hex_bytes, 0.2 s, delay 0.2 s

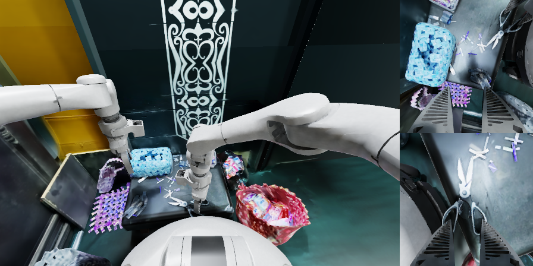R 0 721 377, 0 100 0, 25 0 97, 63. L -302 545 464, 0 100 0, 38 0 -93, 73. Base. Camera 971, 0 62 78, 100 0 0

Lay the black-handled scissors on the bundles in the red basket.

81A81080B7F98047FB7A980080080080080080065E800800800
